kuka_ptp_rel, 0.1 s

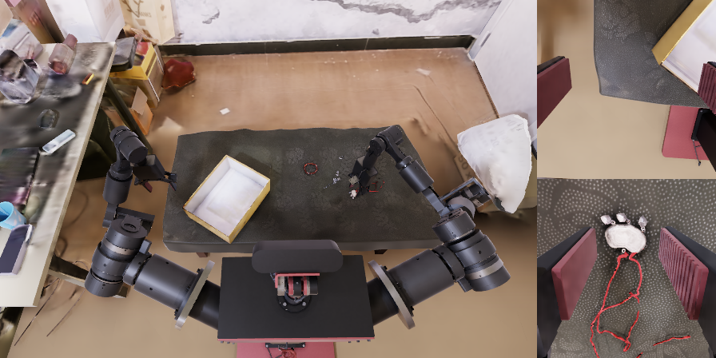R joints -70 60 85 -95 47 102 -80, 464 -330 43, 1 0 -100, 90 44 1, 45. L joints 50 71 -97 -112 -48 142 -50, 383 467 245, 2 -2 -100, 4 -100 2, 86. Camera -170 39 1327, 48 2 -88, -1 -100 -2

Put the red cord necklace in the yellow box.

R: PTP_REL {A1 -0.53, A2 0.07, A3 0.00, A4 0.20, A5 -0.30, A6 -0.76, A7 0.03}
R: GRIP(50.7)
